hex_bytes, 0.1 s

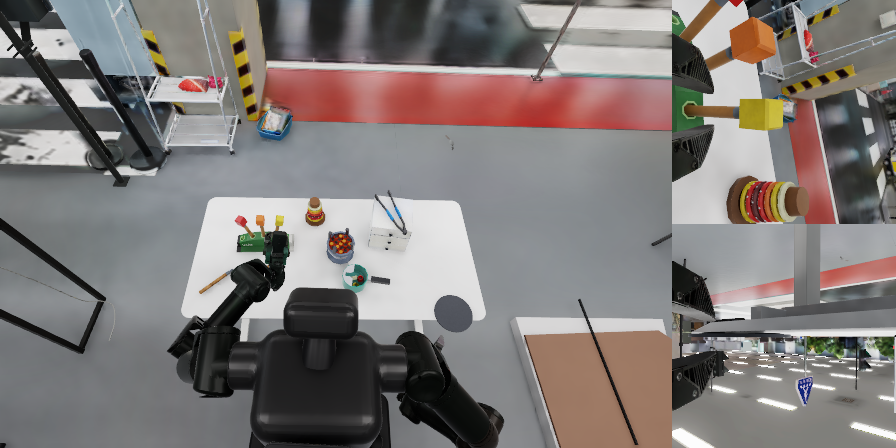R 425 1335 372, 54 0 84, 0 -100 0, 31. L -208 1192 738, -12 43 90, 98 21 4, 31. Camera 1339, 2 83 55, 100 -2 0

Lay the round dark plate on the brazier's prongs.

800800800800800800AFB800800800800800800AB4
